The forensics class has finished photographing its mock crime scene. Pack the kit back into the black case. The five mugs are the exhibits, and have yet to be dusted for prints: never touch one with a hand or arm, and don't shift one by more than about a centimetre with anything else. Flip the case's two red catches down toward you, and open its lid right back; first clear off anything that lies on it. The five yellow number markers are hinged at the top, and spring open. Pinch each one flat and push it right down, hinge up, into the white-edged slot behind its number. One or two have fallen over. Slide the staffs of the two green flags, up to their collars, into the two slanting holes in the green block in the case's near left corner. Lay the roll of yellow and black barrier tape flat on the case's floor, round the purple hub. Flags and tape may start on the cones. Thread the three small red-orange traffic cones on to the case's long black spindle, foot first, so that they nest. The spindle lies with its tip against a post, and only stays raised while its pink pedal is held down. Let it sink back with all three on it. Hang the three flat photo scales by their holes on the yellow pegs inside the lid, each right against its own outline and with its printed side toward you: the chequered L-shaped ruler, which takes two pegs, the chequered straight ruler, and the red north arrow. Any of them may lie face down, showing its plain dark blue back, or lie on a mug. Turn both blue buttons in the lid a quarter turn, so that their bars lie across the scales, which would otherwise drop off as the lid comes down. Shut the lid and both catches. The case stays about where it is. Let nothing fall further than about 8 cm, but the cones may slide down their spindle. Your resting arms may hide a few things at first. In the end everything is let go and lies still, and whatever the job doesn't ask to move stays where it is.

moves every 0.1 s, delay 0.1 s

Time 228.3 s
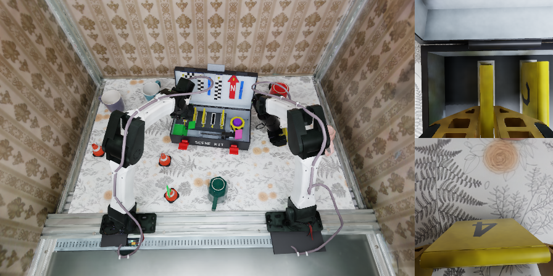C560 R582720385557582501500501400079 L474710406506591541599499488008

L500517500
L499517500
L499516500
L499515500497500502494
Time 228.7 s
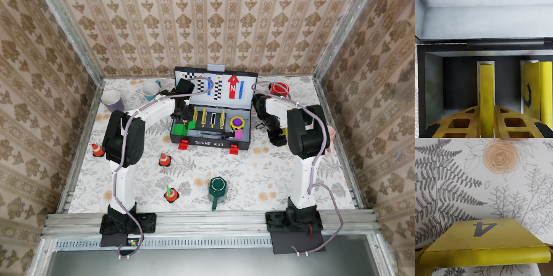C560 R582720385557582501500501400079 L474711406506591542599499488008

L499514499497500502494
L499514499497500502494
L499514499497500502494
L499511499
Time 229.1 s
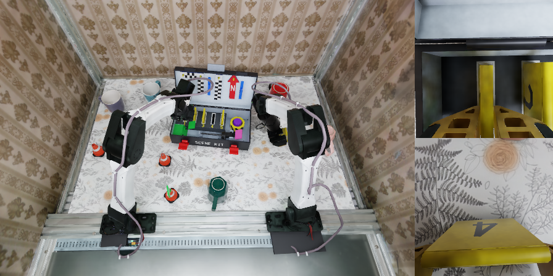C560 R582720385557582501500501400079 L474713406505591541599500488008

L499506500
L500503500
L499503500
L499503500
L500503500
L500503500
L499503499
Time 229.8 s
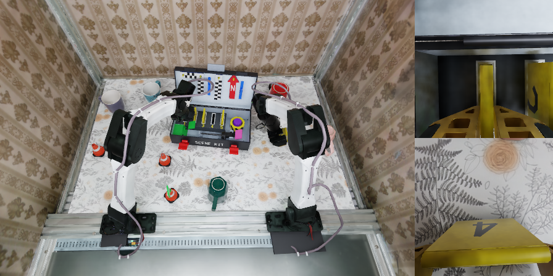C560 R582720385557582501500501400079 L474713406505591540599500488008

L499503498
L499503498
L499503498
L499503498
R494491500 L499501499
R487481500 L499499500
R482471498499499501500 L499499500500500500514
